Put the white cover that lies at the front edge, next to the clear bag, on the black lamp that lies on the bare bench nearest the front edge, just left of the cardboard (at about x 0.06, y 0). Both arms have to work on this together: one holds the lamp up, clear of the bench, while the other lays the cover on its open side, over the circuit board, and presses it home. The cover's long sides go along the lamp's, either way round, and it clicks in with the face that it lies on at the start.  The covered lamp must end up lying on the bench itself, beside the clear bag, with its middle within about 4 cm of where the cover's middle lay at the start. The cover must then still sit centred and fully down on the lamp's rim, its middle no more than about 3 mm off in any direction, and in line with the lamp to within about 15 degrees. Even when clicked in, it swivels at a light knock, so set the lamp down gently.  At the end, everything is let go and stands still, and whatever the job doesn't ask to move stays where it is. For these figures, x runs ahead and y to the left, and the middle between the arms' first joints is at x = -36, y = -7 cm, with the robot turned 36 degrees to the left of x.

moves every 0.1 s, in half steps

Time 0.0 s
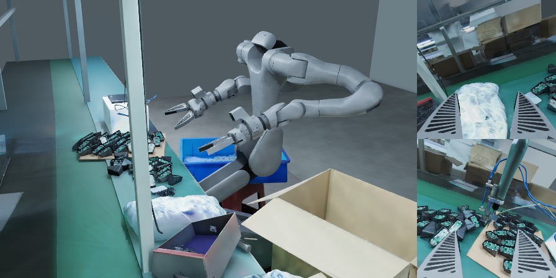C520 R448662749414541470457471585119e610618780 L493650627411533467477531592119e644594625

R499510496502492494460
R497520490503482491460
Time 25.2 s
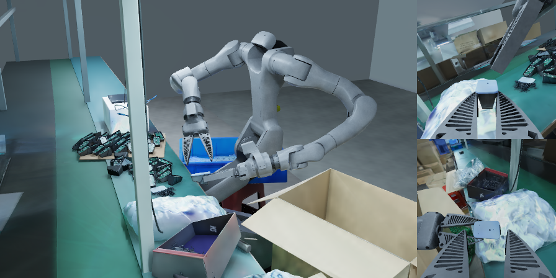C520 R490660620512566426401517499082e473622762 L496670613403524497506534594039e647609639

R462510618505494515500 L495504537513486494490
R461520626507494515500 L494512570526474488490
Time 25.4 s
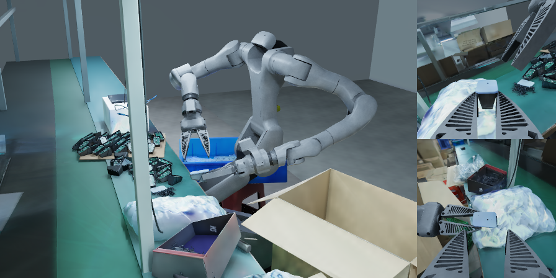C520 R487661631511567427401511496082e471620772 L495670618404527492500528596039e649609642

R463524627507496515500 L491516595534464482490
R466522611505496515500e514490603 L491524601535462481490
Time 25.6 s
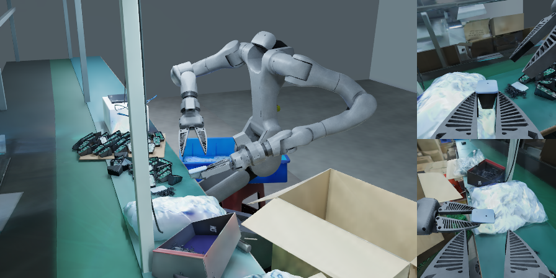C520 R484663643509569428400506494082e472619783 L493672629408534484488515598039e650611648

R471522598506498513500 L492534593532464482490
R481518570505500508500 L491556561523474489490
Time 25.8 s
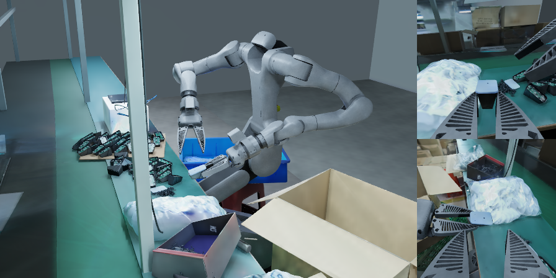C520 R483665651507570429400503493082e473618791 L492677639412542478478505597039e648617653

R484512545 L492574529513484494490
R488504521 L498588510504492495490
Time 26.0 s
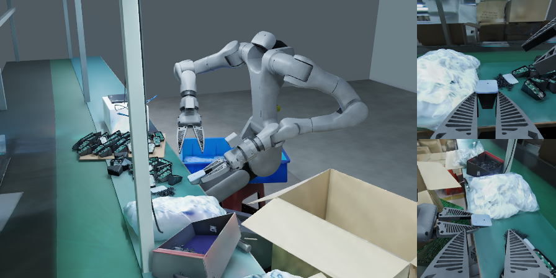C520 R482666655506571430400502493082e474618794 L491685641414545475473502596039e646622656

R492498505 L499584497
R494494498 L499562496
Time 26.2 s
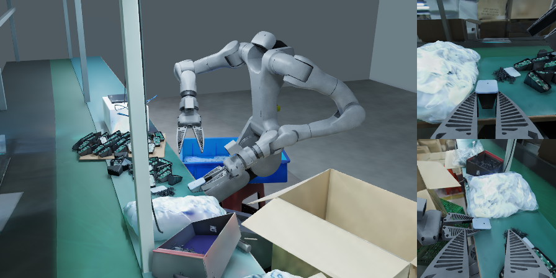C520 R481667656506572430400502493082e474617795 L491693641414545475472502596039e644625656

R494494498 L499540497
R494496498e494486504 L498524499
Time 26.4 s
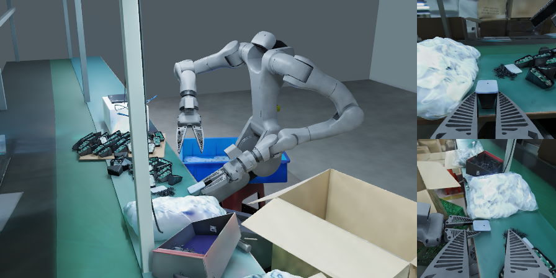C520 R481667656506571430400502494082e474617795 L491696641414545474472502596039e643626656

R496498499e494486506 L500518500
R496494501 L500510500
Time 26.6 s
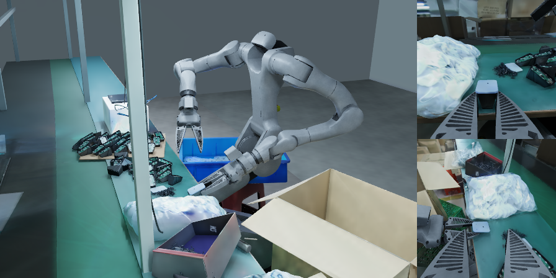C520 R480666655505571430400501494082e474616795 L491698641414545474472502596039e643627656

L500504500
hold
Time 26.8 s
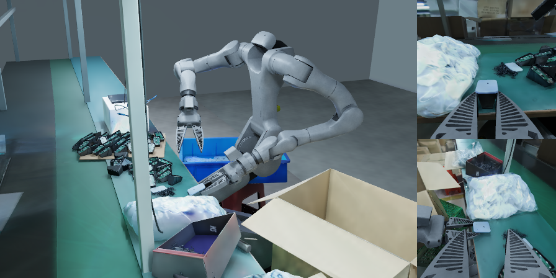C520 R481666655505571430400501494082e474616795 L491698641414545474472502596039e643627656

hold
hold
